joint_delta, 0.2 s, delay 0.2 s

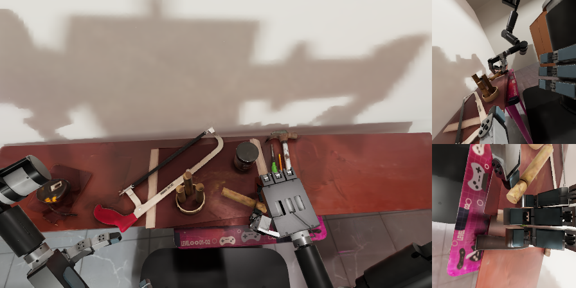R joints 131 -74 -50 73 -33 -104 -44, 400 -112 40, 0 0 -100, -91 42 0, 0, tips -113 -72 125, -103 -102 118, -53 -84 100, -32 -103 93. L joints 1 75 -86 91 -43 57 -94, 267 244 87, 67 -73 -14, -71 -69 15, 109, tips -110 45 143, -155 169 134, -129 188 131, -104 208 123. Torso joints 10. Base. Camera 220 57 734, 49 -5 -87, -1 -100 6

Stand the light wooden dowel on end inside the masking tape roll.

R534537525523434569506500t500500500i500499500m500501499r500500500 L500500500500500500500499t501500500i499501500m499501500r500500500 B500500500
